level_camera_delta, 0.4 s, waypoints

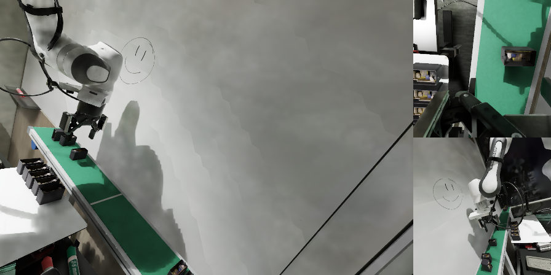R -347 359 596, -4 100 2, 39 -1 92, 77. Camera 511, 12 23 97, 89 -45 0

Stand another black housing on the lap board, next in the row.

R499556531497501496499
